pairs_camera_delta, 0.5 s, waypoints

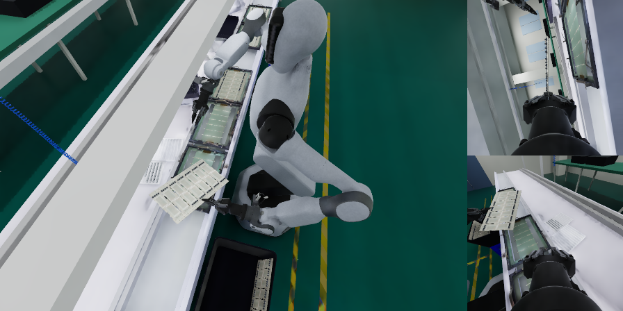R -214 -178 1180, -41 85 33, -76 -51 39, 24. L -131 194 944, -96 -27 3, -17 66 73, 2. Camera 1052, 0 -54 -84

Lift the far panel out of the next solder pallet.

R: position x=+35 y=-142 z=+121 rotation rx=+10.2 ry=-3.4 rz=-14.4 grip=-1 | L: position x=+55 y=+167 z=-89 rotation rx=+7.4 ry=-3.9 rz=-15.6 grip=-2
